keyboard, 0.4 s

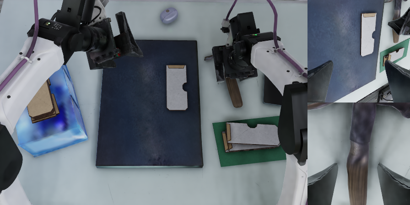R 234 863 448, -4 95 31, 99 0 13, 64. L -75 703 426, 51 75 41, 82 -57 1, 84. Camera 880, 0 92 39, 100 0 0

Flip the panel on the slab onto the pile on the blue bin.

R> a27 r38 e2 z20 L> x1
